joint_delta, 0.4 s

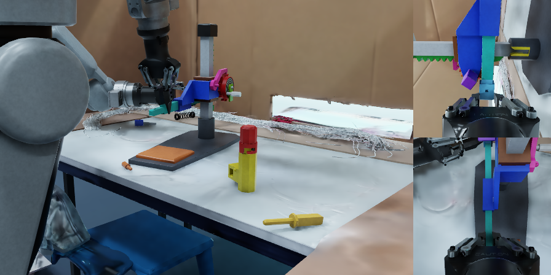R joints 22 72 -82 108 144 -6 65, 370 46 101, 24 8 -97, 29 -96 0, 12. L joints 13 -50 67 -53 39 -25 -57, 568 117 105, 56 -83 1, 0 -2 -100, 27. Camera -270 -672 272, 71 66 -24, 68 -73 1

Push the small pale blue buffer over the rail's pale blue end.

R500500500500499500500488 L506498501496499510500473
